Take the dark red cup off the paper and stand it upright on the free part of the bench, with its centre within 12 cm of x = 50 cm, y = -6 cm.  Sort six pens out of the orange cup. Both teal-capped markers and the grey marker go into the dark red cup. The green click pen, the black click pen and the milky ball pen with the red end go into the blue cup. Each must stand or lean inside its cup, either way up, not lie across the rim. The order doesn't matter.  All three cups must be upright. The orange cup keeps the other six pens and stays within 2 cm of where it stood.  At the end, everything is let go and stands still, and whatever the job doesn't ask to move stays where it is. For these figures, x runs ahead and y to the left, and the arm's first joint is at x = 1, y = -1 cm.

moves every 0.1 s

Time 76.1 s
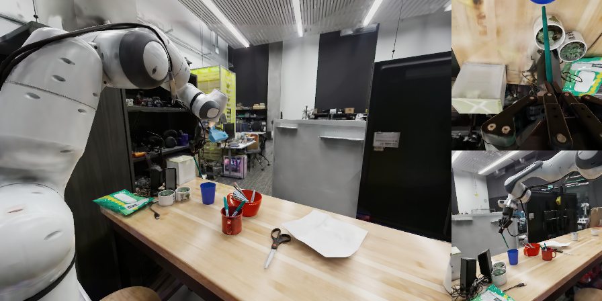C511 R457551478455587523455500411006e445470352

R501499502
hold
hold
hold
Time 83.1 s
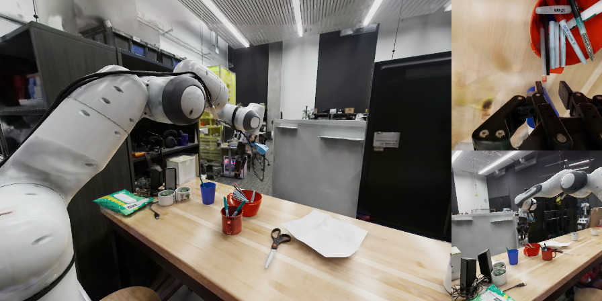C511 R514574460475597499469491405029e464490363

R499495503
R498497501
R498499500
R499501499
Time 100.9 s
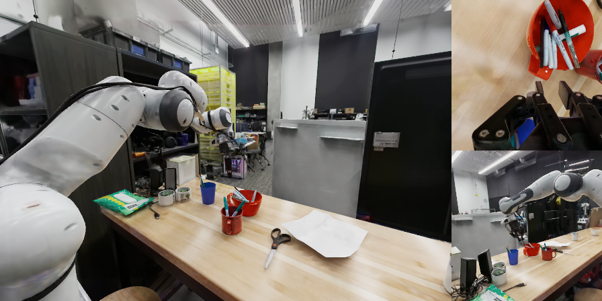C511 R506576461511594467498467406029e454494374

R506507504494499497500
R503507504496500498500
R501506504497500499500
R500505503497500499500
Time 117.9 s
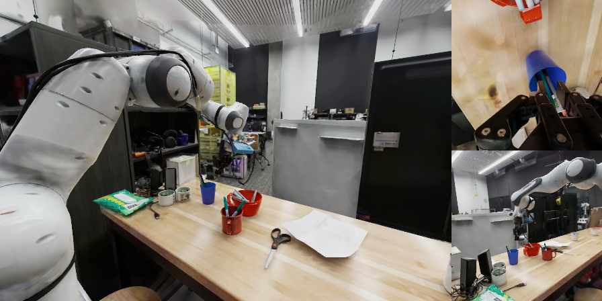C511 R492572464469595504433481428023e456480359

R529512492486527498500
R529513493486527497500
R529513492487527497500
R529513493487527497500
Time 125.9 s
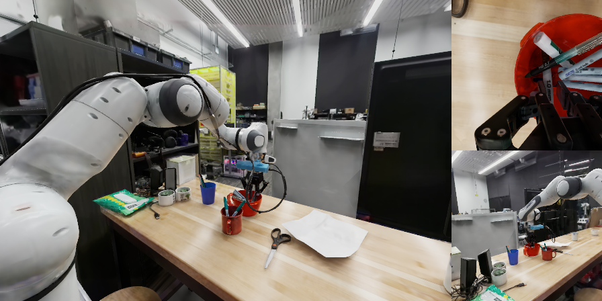C511 R532597445492599487411499546023e463493367

R502502501
R501502501
R501502501
hold
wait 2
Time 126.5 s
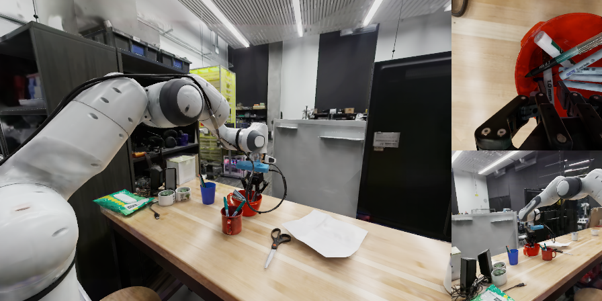C511 R532597445492599487411499546023e463493367

hold
hold
hold
hold
R501499501500500500478
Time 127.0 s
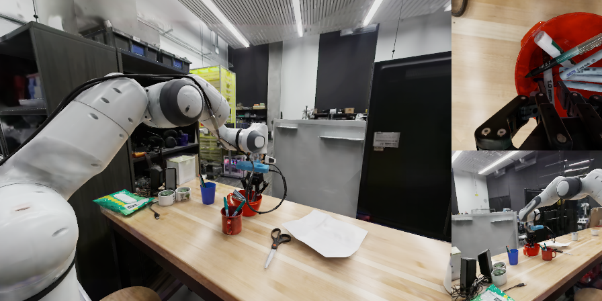C511 R532597445492599487411499546021e463493367

R501499501500500500478
R501499501500500500482
R501499501500500500490
R500500500500500500490
R500500500500500500490
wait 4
R499492499
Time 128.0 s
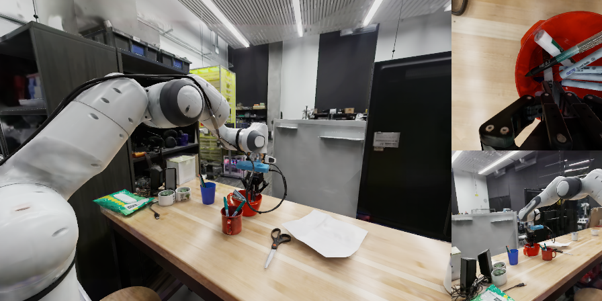C511 R532597445493599488411499546011e463493367

R499483498
R499479501501500500490
R498477502502500499490
R497473504503500499490
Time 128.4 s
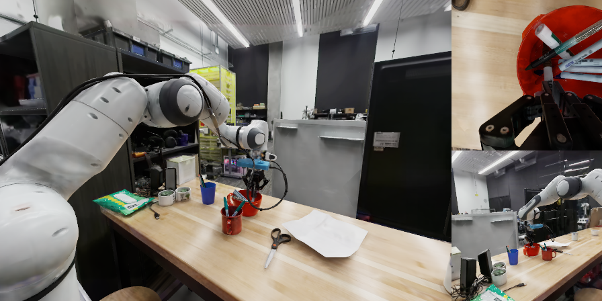C511 R534594447494599489411499546011e463493367

R497471507504500499490
R496468510506500498490
R496466512508500497490
R495466508511498497490
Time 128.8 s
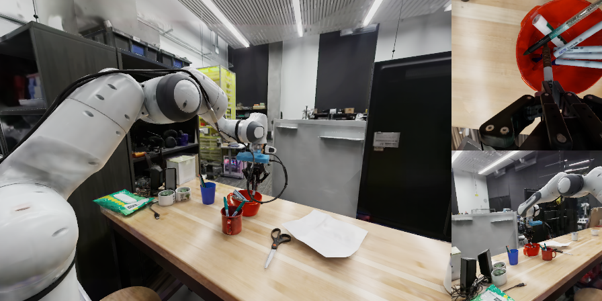C511 R535585452498600495411500545011e461489365

R492466503514497498490
R488468493518495499490
R483468485521493499490
R478468476523491499490
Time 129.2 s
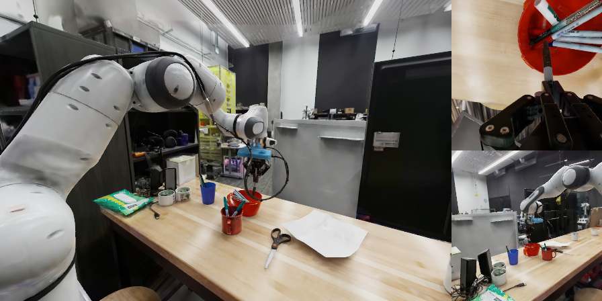C511 R536577454502599513408497539011e459482358

R472467470523489499490
R462470462520487499490
R456472457517485498490
R460480461512488498490
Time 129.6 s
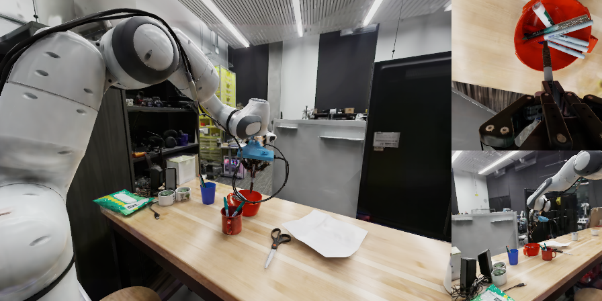C511 R531569448500595532403492524011e453470346

R457483460509488498490
R456486459508486498490
R458488462507487498490
R458487459507486498490
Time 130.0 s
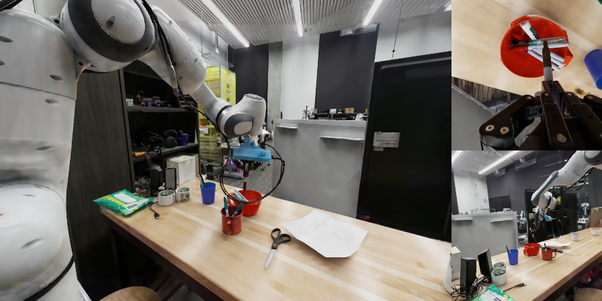C511 R523565441497593538401492511011e446464338

R458486458507486497490
R460486461507487497490
R461487462507488498490
R464488465506489498490
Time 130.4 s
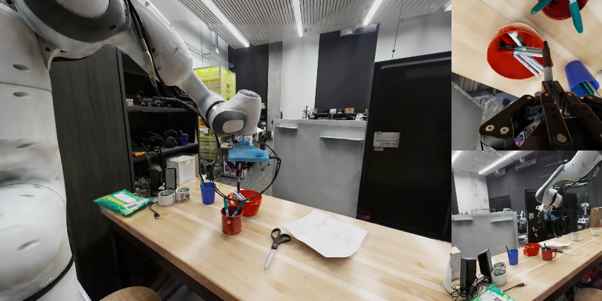C511 R514562433494590542400495495011e438460330

R467490467506490499490
R471491472505492499490
R474492475504494500490
R477493477504495501490
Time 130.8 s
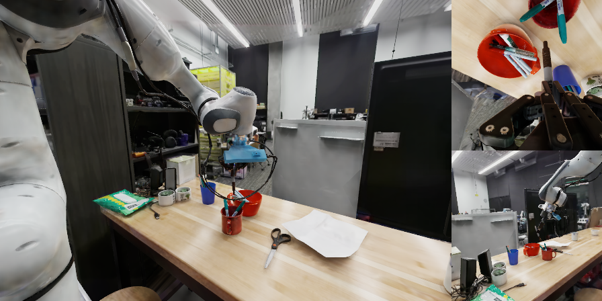C511 R508560427492589545401499484011e431457324

R479494480504496501490
R482494481504497501490
R483495482503497502490
R484495485503498502490
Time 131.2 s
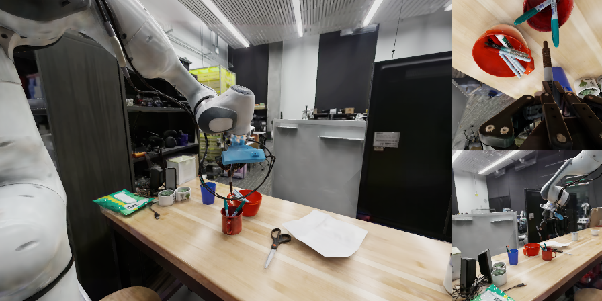C511 R505559424491588546402501480011e429457322

R484495485503498502490
R484495486503498502490
R485495487503499502490
R487496489503500502490
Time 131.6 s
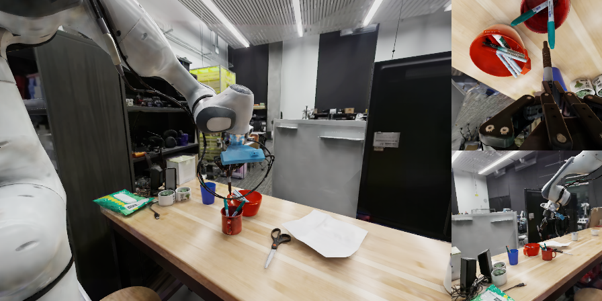C511 R503558423491588546403502477011e427456320

R489496490503501503490
R490497491503501503490
R490497491502501503490
R490497492502501503490
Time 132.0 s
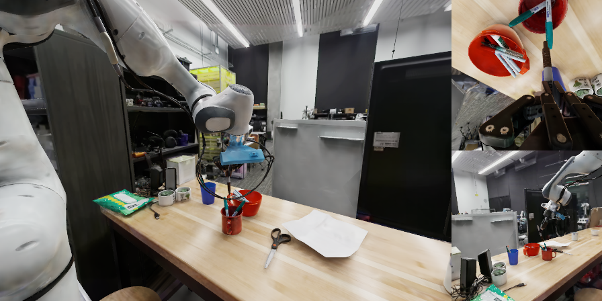C511 R503558422490588547403501477011e426456319

R491497493
R493497495
R496498498
R498500500
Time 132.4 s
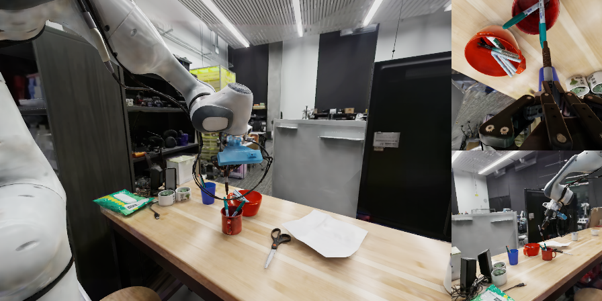C511 R501557420489587548402500478011e424456317

R499501502
R500502502
R502502502
R502501502
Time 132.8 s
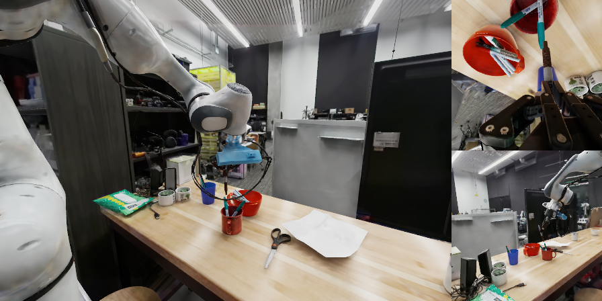C511 R500557420488587548402499478011e424456317

R503501502
R503501502
R502501502
R502501502
R502501502
R502501502
R502500502
R502500502
R502499502
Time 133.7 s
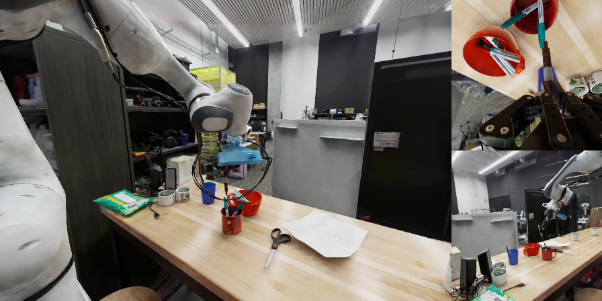C511 R500558420488587548402499478011e424456318

R502500501
hold
hold
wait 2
R503501497501501499490
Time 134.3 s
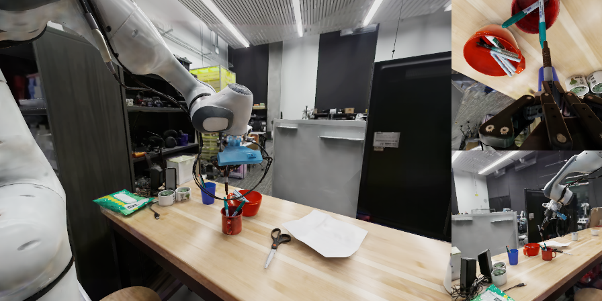C511 R501558420488587548402499478011e425456318

R505503495502503500490
R510509489505507500490
R513515483508510501490
R514527477509511501490
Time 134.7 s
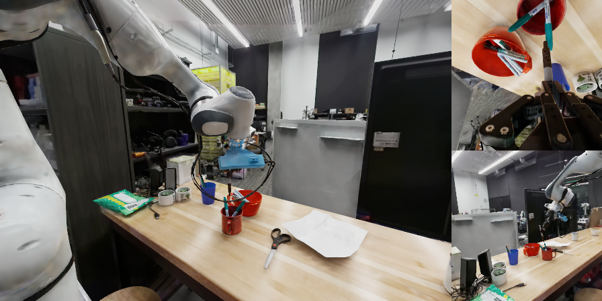C511 R505559419492584554401500485011e426456318

R514536474509511501490
R508531479506508500490
R504535483503505500490
R501538487502503499490
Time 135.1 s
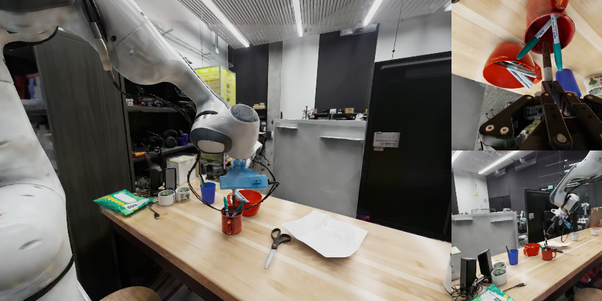C511 R509569413496580560400499494011e428456319

R499530491
R499534491
R499536491
R499534492
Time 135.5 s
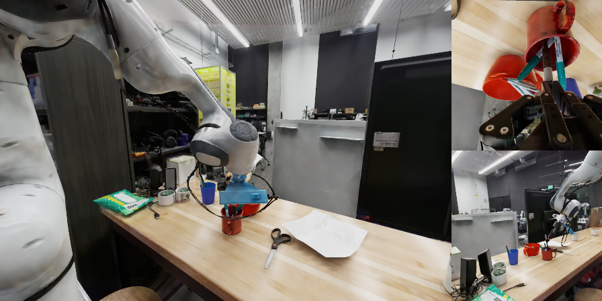C511 R509579411497579561400499495011e433457323

R498533492
R498526494
R499520495
R499512497
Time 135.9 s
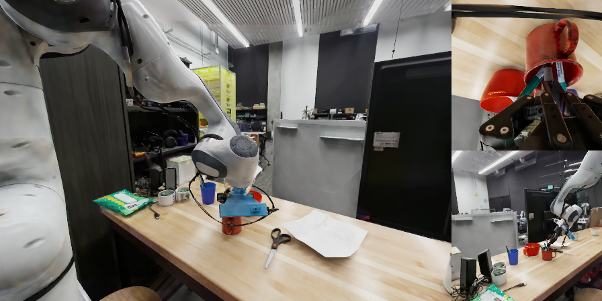C511 R508587409496580560400499495011e437459326

R500507498
R500503499501500499514
R500500499501500499514
R500500500501500499513
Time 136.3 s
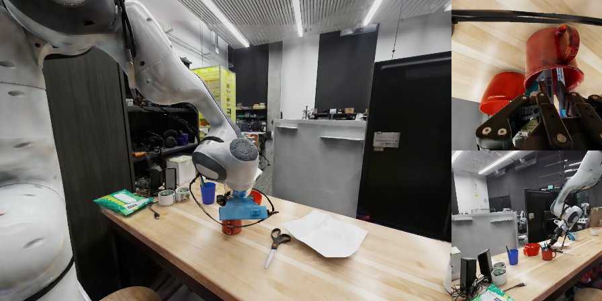C511 R508589408496580561400499495023e438459327

hold
hold
hold
hold
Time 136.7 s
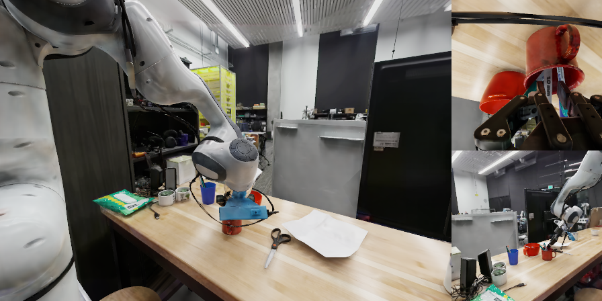C511 R508588409497579561400499495024e438459327

hold
hold
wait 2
R499490499
R499480499
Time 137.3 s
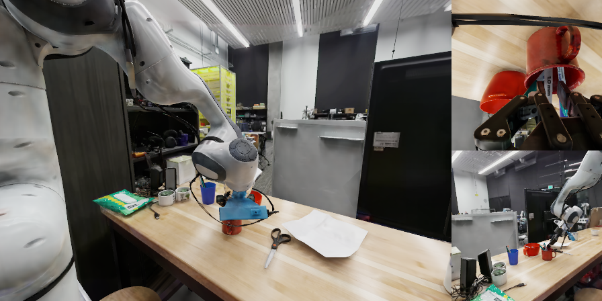C511 R509588409497579561400500495024e437459326

R495460495500500500540
R491442491499501501540
R483433484500501501540
R474432477501500502540
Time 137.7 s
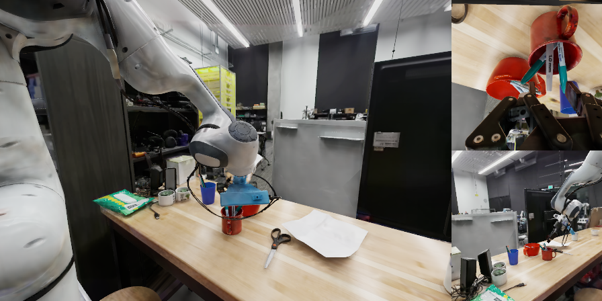C511 R510578409499580561400502495046e432457321

R472447475501500502540
R474462474500500503533
R480479479499501503524
R486491484498500503514
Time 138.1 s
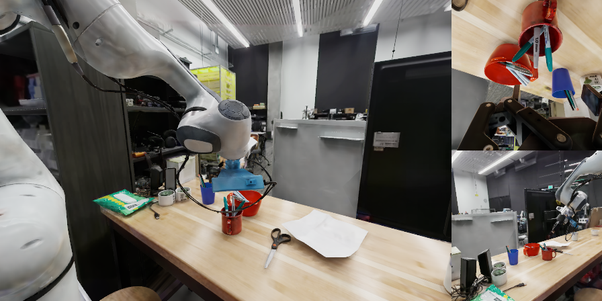C511 R505564405500578563400503496086e420456310

R490497488497500503505
R492500491497500504500
R494499492497500504500
R494499492498500503500
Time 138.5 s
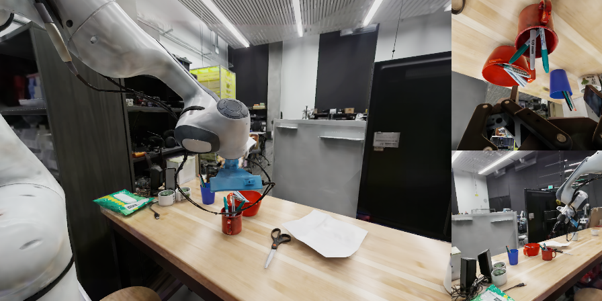C511 R503564403498579562400501495088e418456309

R496498493
R496497496
R497498498
R497499500
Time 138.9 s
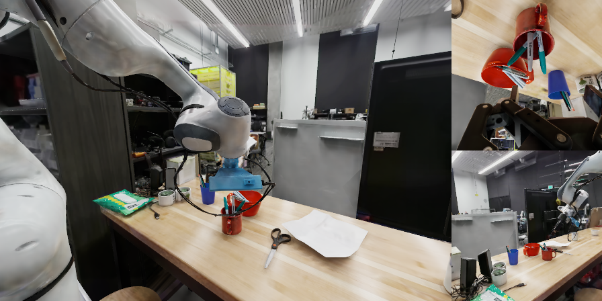C511 R503563402497579561400500496088e417456308

hold
hold
hold
hold
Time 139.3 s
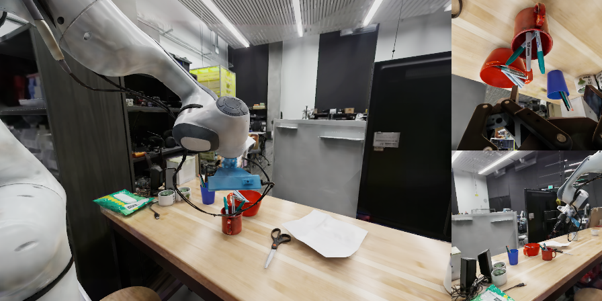C511 R502563402497579561400500495088e416456308

R502500500
hold
hold
hold
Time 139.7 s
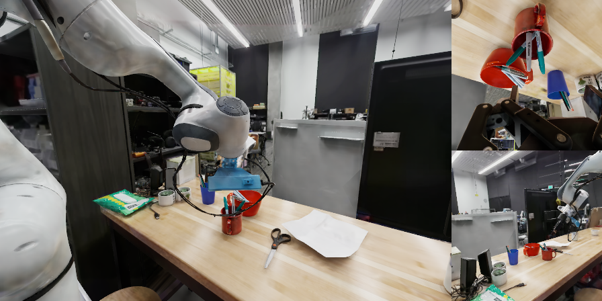C511 R502563402497579561400500496088e416456308

hold
hold
hold
hold
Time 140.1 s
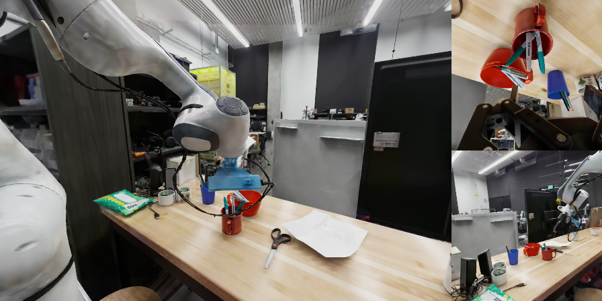C511 R502563402497579561400500496088e416456308

hold
hold
hold
hold
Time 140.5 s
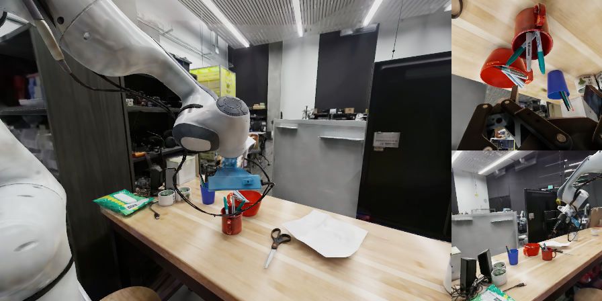C511 R502563402497579561400500496088e416456308

done
